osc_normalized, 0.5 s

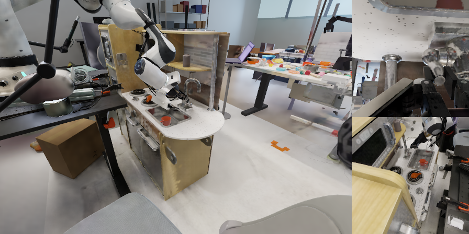R 678 -270 80, 75 8 -66, -12 99 -2, 20. Camera 186 -949 447, 46 74 -49, 85 -53 0

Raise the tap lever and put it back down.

[-0.179, 0.003, -0.186, -0.001, 0.002, -0.002, 1.00]
